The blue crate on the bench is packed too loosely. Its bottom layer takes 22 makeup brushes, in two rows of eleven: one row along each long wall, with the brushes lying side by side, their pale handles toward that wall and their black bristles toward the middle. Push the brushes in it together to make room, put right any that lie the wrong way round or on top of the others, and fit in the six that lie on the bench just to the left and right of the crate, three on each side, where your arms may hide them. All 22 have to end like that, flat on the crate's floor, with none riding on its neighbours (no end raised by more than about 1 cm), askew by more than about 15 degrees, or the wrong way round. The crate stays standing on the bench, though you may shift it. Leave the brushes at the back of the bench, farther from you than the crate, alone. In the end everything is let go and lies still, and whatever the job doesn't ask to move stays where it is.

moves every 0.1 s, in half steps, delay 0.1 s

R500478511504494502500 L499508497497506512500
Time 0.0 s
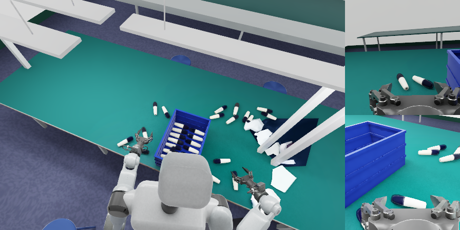C556 R620808347473556579594499533090e579792226 L462807420522525594597503476089e429804265

R497456521510488502500 L495518496497510523500
R494448534511486500500e562476499 L495520498495516531500
R486452542509486500500e569466493 L497524497494518533500e418474527
R476470535502486496492 L490524502494520533500e416470533
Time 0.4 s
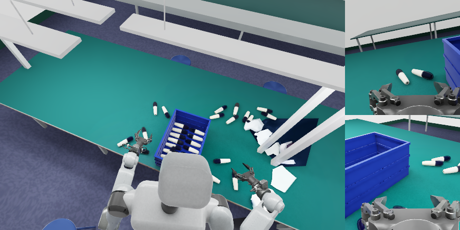C556 R618800352467550580592498540090e585790227 L461810420525531592593518468089e421802268

R475478533501488494492 L489526504494520533500
R472480534501488494489e550468496 L487522510494520533495
R471482535501490494493e557458490 L490520513494520533495
R467492529496488489491 L486512518494518534494
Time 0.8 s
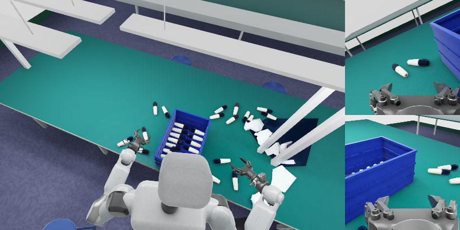C556 R614795359462550578589495546080e595786227 L459815421530541586581537454087e406795276

R466492529496488489493 L487510519494518534500
R466492533496490489491 L489504519494518533495
R467492536496490489493e556464512 L489506519494518534500
R465490535494490489491e564456513 L489506519494520534495
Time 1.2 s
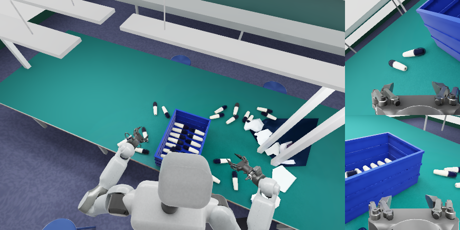C556 R608794366461555574585491552070e604781229 L456817424529552580563553443082e395788287

R464498528490488487494 L489508519493520532500
R461496529493488486491 L490514518493520532500
R464496532495490487494 L491516516493520532500
R464494532493488486491e560456537 L492518514493522532495e491476551
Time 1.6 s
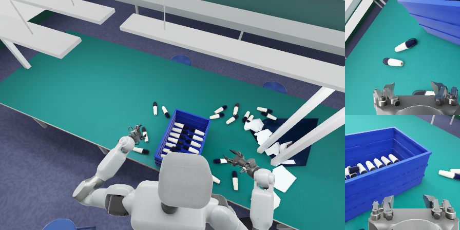C556 R601794371461562568581487558060e615774234 L454819427527563573540562432078e388779299

R464496532492488488494e567446542 L494518515493522532495e499480548
R462498531490488487491 L494520513492522529495
R463500530490488487493 L494520513490524528500
R462496531493486486491 L491520511490524528500
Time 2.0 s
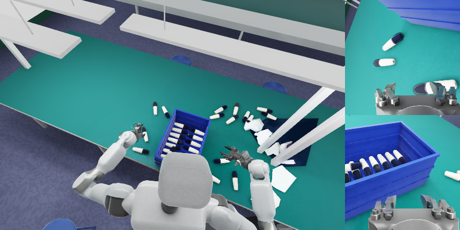C556 R595793378462568562576485563051e627763242 L454822429524572565514563424073e387775309

R465504526489486484493 L493520512492524527500
R467506525488488484491e565368570 L493522510491524526494e514492539
R467506525488488484494 L494522508489526526494e516494538
R467504525488486484491 L498520510490526524494
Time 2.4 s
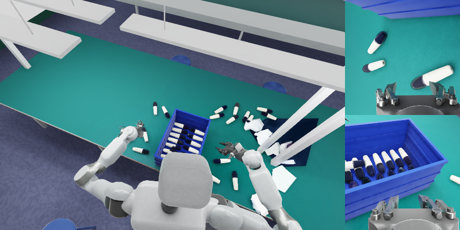C556 R588792384463575555569482570041e640742254 L452826431520581555487558420070e388771318

R466502527487486485494 L493522510490526524500
R466502529487486485491 L496522509490528524500
R466500529488488484494 L496522509490528522500
R467496529488488484491 L496522509489530521495
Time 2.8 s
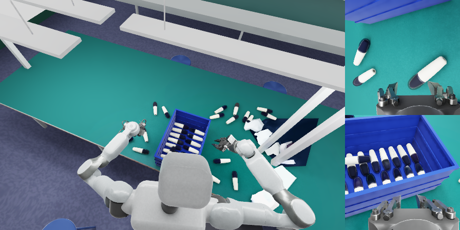C556 R580793389465582545562484577031e644722272 L452830433516587546462548421066e391769326

R471488531490486483493 L495524507487530520495
R469490530488486484492 L494522508487528519494
R465494526485486485495 L494522508487528519500
R466492529485486485500 L494522508487530519500
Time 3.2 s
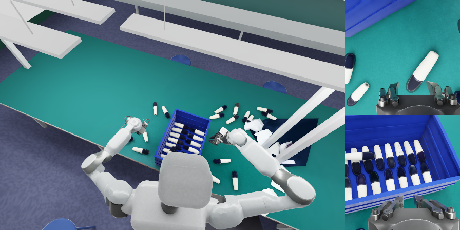C556 R574791394470589535554485583022e640701291 L452835434513593534439535429060e395766333

R464492528485486485500e429394598 L494522508488532517500
R465490526485486485500e415392594 L492524508486530516500
R472488523485486480500 L493524506486530516500
R484490517490492487500 L496514505492518509500e512476527
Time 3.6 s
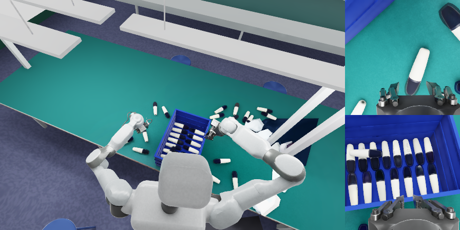C556 R567789399476594522545491589020e628684308 L452839435509597523420521443059e400764340

R481492513491494492500 L494512504492514508500e507472525
R481494509488494493500e429442543 L491512505492518508500
R478490514491492492500e417434544 L496512505490518507500
R496492509496494489500 L497508503494510504500
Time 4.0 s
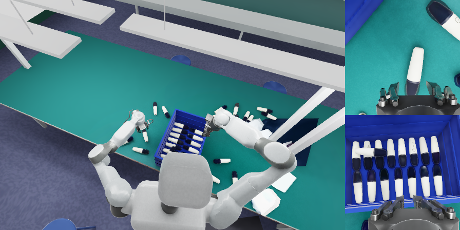C556 R562788401479597514540496591020e618676317 L451841436506598517413514453059e403761345

R494492508496496494500 L496506505496508505500
R492494503493498495500e448466519 L497508503496510505500e505472519
R493494506495498496500e437458520 L499508502494510504500e504466521
R498494505496496494500 L494506504496510505500
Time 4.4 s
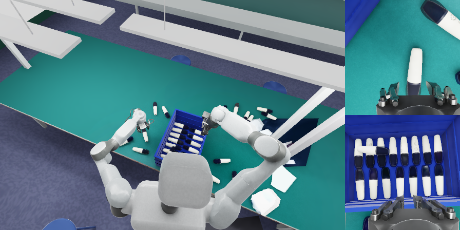C556 R560787402483598509537498593020e607668322 L452843436505599512409509460059e405758348

R498492505496496494500 L494506504497510503500
R493494506496496494500e444474517 L499508502497510503500
R494496504495498496500e441472515 L499506502497506503500e506476516
R501496503 L499502502e501478512
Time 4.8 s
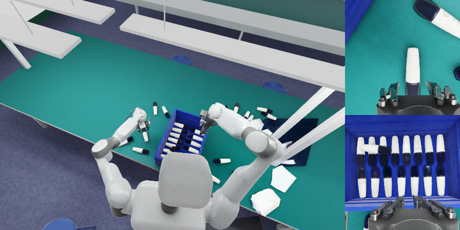C556 R558785402485599505535500594020e599664324 L451844436503600509406506467059e407755351

R503498503 L494498504
hold
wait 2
R495528498498500499500
R490558493495498498500
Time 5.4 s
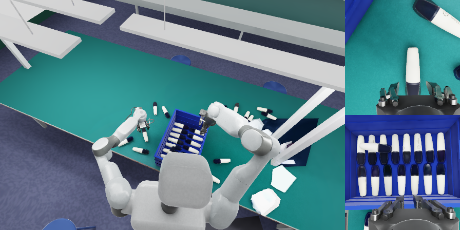C556 R559786403487599505535500594020e594662326 L451844436503600508406505467059e407753352

R486570487493498497500e468518538
R482570486493500497493e463518540
R487572485493500495493
R488570484493498495495
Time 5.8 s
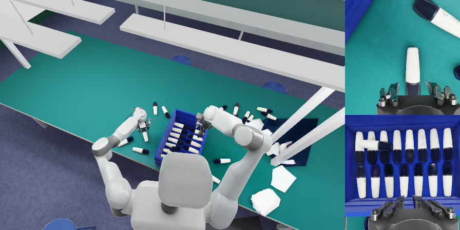C556 R556798402488599502535503594017e590665332 L451844436503600508406505467059e407753352

R486568483493498497495
R479570484493498497500
R480568485493500497500
R473564477493500497500
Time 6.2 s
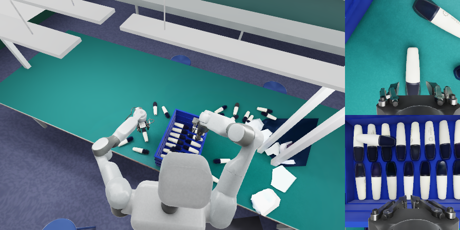C556 R553811399491600497534506594011e586672340 L451844436503600508406505467059e407753352

R467564475493500497500
R467556475495498498500
R479562482495498498500
R488570488493498497500
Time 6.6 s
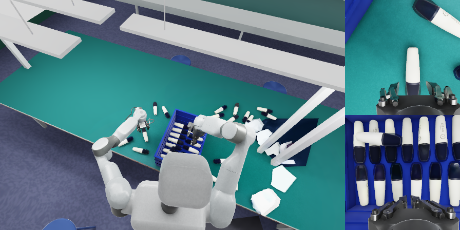C556 R548822396493600494534508594010e582679346 L451844436503600508406505467059e407753352

R491570490493498497500
R492570492495500498500
R493574495
R494572493496500498500
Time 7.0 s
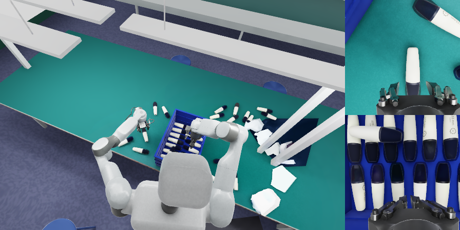C556 R547835395495599490534511593010e579688352 L451844436503600508406505467059e407753352

R497572492
R497576497
R499572493e508564517
R500562491e510558513
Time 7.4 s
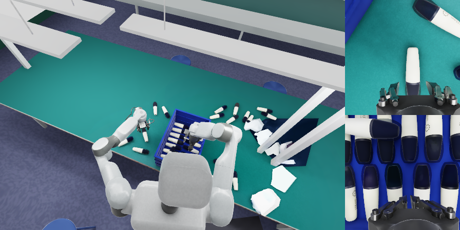C556 R546849394496599490534511593010e577698356 L451844436503600508406505467059e407753352

R496554494
R496532485484502506500
R492514474471502511500
R494504480474502510500
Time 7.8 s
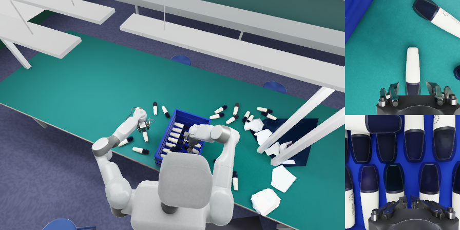C556 R545857391492598481534520592010e577708358 L451844436503600508406505467059e407753352

R494506478474502508500
R490506467485502504500e511526500
R492508468e521506496
R484502458
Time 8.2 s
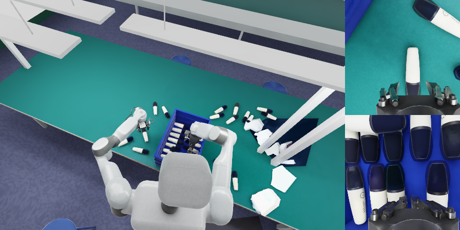C556 R544858387488594469534533588010e577713359 L451844436503600508406505467059e407753352

R485498459
R484498458
R484498458
R497498492512498497500
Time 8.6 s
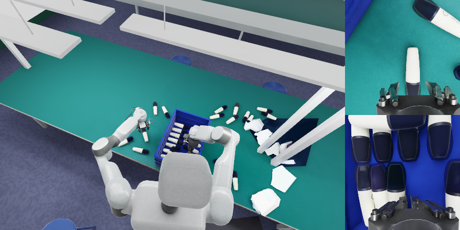C556 R541858379488594469534533588010e579711358 L451844436503600508406505467059e407753352

R509498528528496491500
R515496541533496489500
R512494538533496489500
R512496538533498489500
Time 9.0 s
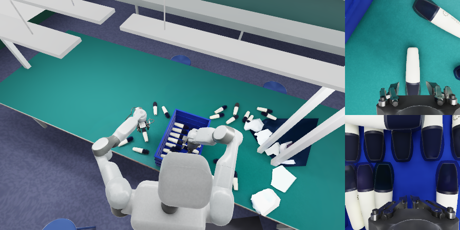C556 R544858386495599488534513593010e581706357 L451844436503600508406505467059e407753352

R510496537533496489500
R513498536533496489500
R513498536534496487500e486496502
R509500528529498489500e482502505
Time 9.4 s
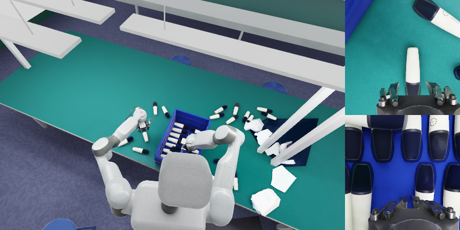C556 R547857395504599515532485593010e582704356 L451844436503600508406505467059e407753352

R508502521526496490500
R510504522518498493500
R510506517509498495500
R513502530
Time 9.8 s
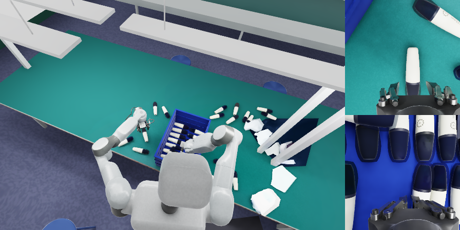C556 R549857401510595531529468590010e580705357 L451844436503600508406505467059e407753352

R514502537
R517502540
R517502540
R517500540
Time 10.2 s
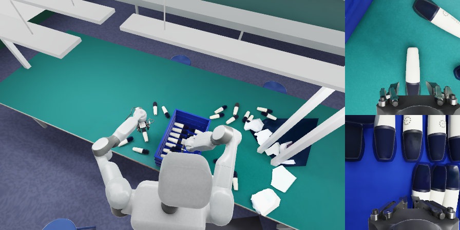C556 R552857408510594532529466590010e580706357 L451844436503600508406505467059e407753352

R517500540
R515500540
R515500535
R512500527
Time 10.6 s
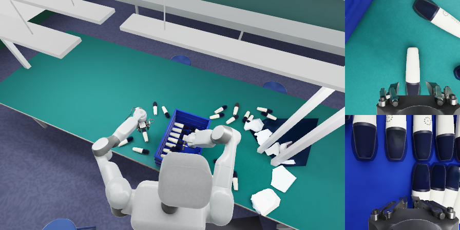C556 R555857415510594532529467590010e579707358 L451844436503600508406505467059e407753352

R505484509e513494495
R501464498e517476490
R496468500
R497486503
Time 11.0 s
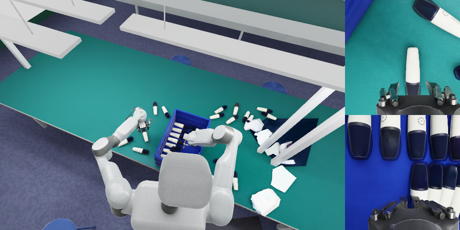C556 R555854417511594532528466590009e580705357 L451844436503600508406505467059e407753352

hold
hold
R498480495496486498500
R496460489491472496500
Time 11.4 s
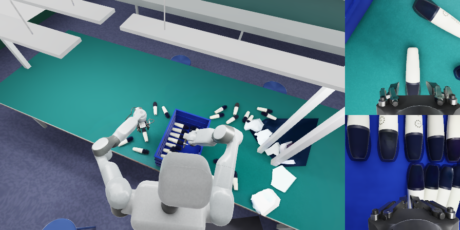C556 R555853417510594532527467590009e580703356 L451844436503600508406505467059e407753352

R495446496492466494500
R490444498492464492500
R484450491492464492500
R479452489492464492500e502462486
